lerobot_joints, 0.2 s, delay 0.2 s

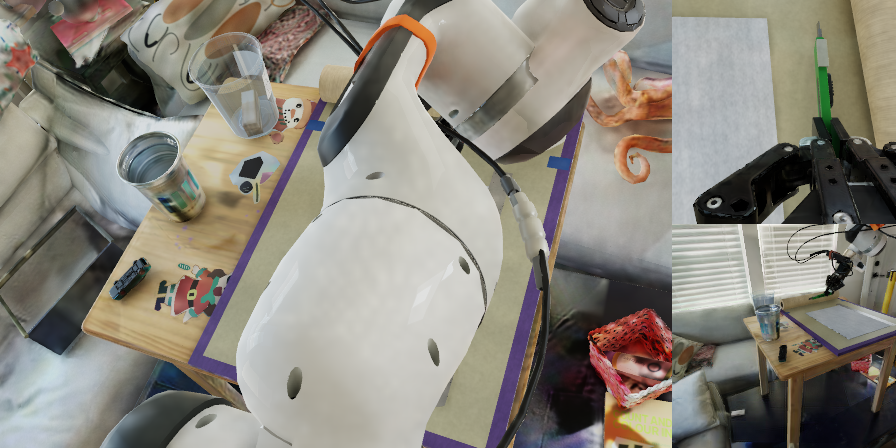R joints -27 19 9 -95 35 118 73, 690 -102 87, 31 48 -82, 93 -32 16, 8. Camera 151 -179 724, 51 26 -82, 13 -97 -22
{"j1.pos": -26.6, "j2.pos": 18.7, "j3.pos": 9.4, "j4.pos": -94.9, "j5.pos": 34.5, "j6.pos": 118.1, "j7.pos": 73.2, "grip.pos": 9}

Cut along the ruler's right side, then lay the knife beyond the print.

{"j1.pos": -25.0, "j2.pos": -4.6, "j3.pos": 5.9, "j4.pos": -117.1, "j5.pos": 24.1, "j6.pos": 121.2, "j7.pos": 46.2, "grip.pos": 0}
